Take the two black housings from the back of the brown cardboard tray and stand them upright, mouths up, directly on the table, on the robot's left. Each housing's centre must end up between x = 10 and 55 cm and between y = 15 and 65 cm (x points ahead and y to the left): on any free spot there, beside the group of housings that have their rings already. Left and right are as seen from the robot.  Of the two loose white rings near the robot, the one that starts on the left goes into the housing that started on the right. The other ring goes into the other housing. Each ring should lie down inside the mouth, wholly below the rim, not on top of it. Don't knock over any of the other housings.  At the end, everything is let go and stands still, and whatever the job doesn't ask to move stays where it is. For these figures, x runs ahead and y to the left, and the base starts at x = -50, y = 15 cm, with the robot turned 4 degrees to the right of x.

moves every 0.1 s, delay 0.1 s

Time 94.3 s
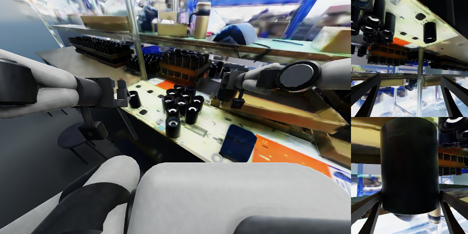C546 R565557361511549586401500512086e604496250 L451546316498563578400500497089e414564228

R472491483503491500490
R472491484504491499490
R472497484503491499490
R472501485503491500490
R474505487504492501490
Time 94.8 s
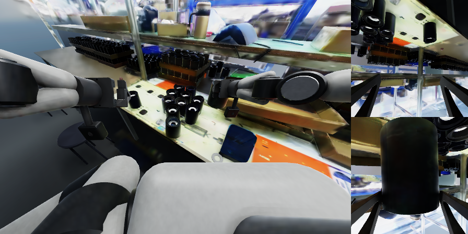C546 R551561351498550587400501497086e604496247 L451546316498563578400500497089e414564228

R475509488504492500490
R476513488503492500490
R474516487502492500490
R474516487502492500490
R475515488502492500490
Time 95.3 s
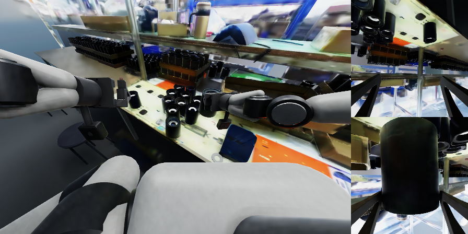C546 R540570342486548587401500484086e604498252 L451546316498563578400500497089e414564228

R477518490502493500490
R478520492503494500490e501513528
R481524495502495500490e501518532
R484529497501497500490
R487529503
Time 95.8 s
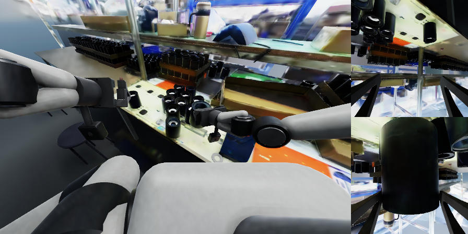C546 R529584336477548584403499474086e603505265 L451546316498563578400500497089e414564228

R491530507
R493532508e500532529
R493529509e502534523
R497516509
R498513508
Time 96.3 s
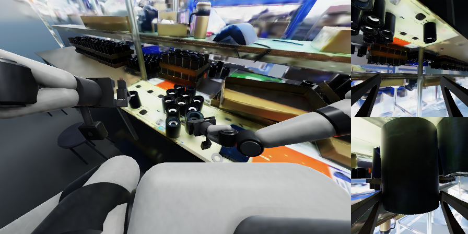C546 R527601337477550584403499474086e602517279 L451546316498563578400500497089e414564228

R497510511504499500490
R498513510e502521507
R498504508e506516501
R500502508
R505503508
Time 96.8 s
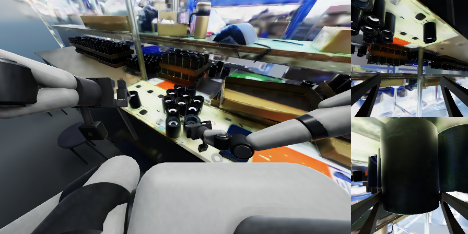C546 R524607337475549584404499472086e602525283 L451546316497563578400500497089e414564228

R501502509
R502501510503501500490
R500498509503501500490e503509499
R499497508e504508498
R502499507
